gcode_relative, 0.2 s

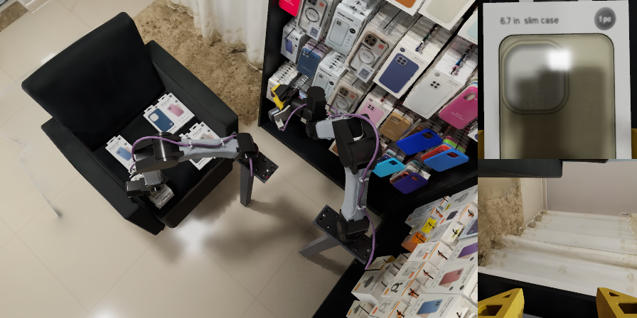R 227 277 375, -1 96 -28, -1 28 96, 45. L -293 497 78, 3 45 -89, 100 -5 0, 85. Camera -346 -40 1473, 26 22 -94, 65 -76 0

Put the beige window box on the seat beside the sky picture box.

T1 G91 G1 X0.0 Y0.0 Z0.0 A0.0 B0.0 C0.0 S45.5
T2 G91 G1 X20.7 Y6.6 Z16.9 A-0.7 B-0.1 C0.8 S76.5
